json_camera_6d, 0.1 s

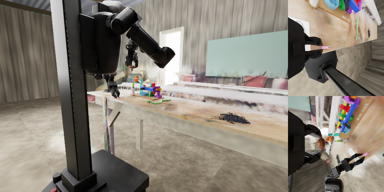R -108 -261 1302, -8 44 90, -99 -16 -1, 54. L -242 9 1312, 42 80 -44, -81 10 -58, 13. Camera 258, 0 -98 -18
{"right": {"position": [-0.108, -0.261, 1.302], "rotation": [-0.137, 0.886, -0.443, -0.987, -0.158, -0.010], "gripper": 0.054}, "left": {"position": [-0.242, 0.009, 1.312], "rotation": [0.418, -0.596, -0.686, -0.808, 0.101, -0.580], "gripper": 0.013}}

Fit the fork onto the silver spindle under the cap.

{"right": {"position": [-0.108, -0.261, 1.302], "rotation": [-0.137, 0.886, -0.444, -0.987, -0.158, -0.010], "gripper": 0.039}, "left": {"position": [-0.242, -0.009, 1.308], "rotation": [0.419, -0.596, -0.685, -0.808, 0.099, -0.581], "gripper": 0.000}}
